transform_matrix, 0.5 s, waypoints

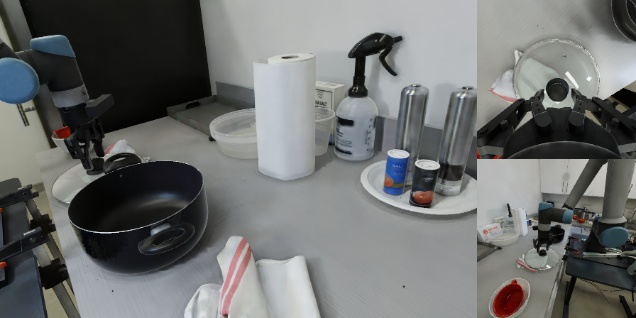R 366 156 74, 4 6 -100, -65 -76 -7, 60. Camera 256 -678 387, 51 74 -43, 79 -60 -10
matrix: 0.757 -0.652 0.036 0.366 -0.653 -0.755 0.056 0.156 -0.009 -0.066 -0.998 0.074; gripper: 0.060

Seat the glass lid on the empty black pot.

matrix: 0.757 -0.652 0.036 0.366 -0.653 -0.755 0.056 0.157 -0.009 -0.066 -0.998 0.064; gripper: 0.020
